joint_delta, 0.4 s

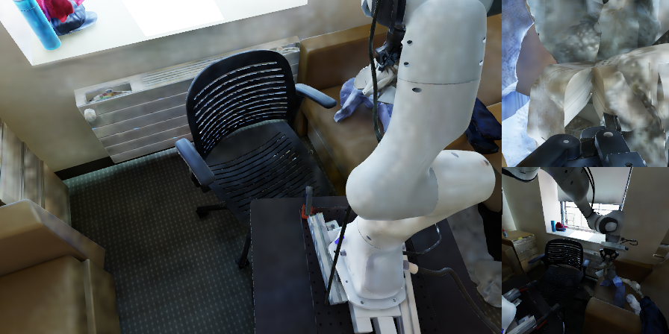R joints 6 31 -26 -107 16 133 -50, 597 -202 395, -3 -2 -100, -34 94 -1, 31. Camera -266 313 1147, 54 -3 -84, -6 -100 0

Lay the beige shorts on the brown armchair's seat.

R385703587618570597375469
